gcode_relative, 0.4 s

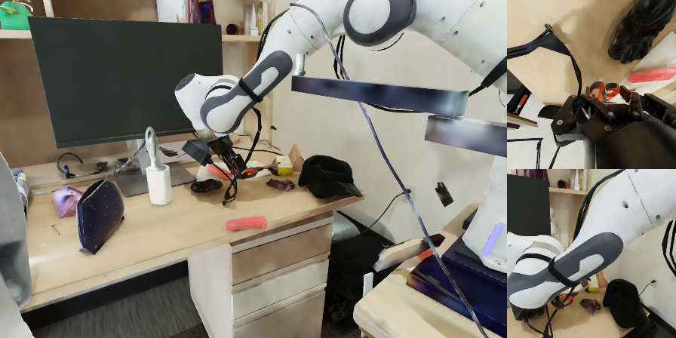R 674 170 60, -2 -48 -87, 99 -11 4, 72. Camera -75 752 446, 70 -61 -37, -65 -76 0

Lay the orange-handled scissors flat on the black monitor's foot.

G91 G1 X0.3 Y0.3 Z3.0 A0.0 B0.1 C0.1 S32.4
